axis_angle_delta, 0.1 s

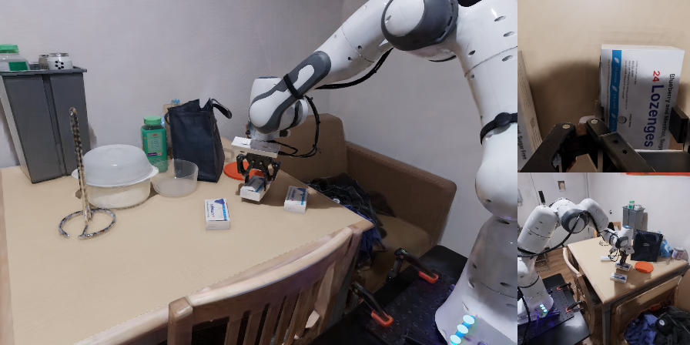R 665 8 36, 1 4 -100, 84 55 3, 60. Camera -59 643 522, 68 -61 -41, -64 -77 7

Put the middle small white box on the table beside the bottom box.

position: 0.5 -0.3 -1.1; rotation: -0.95 0.17 -0.25 2.2; gripper: 2.0
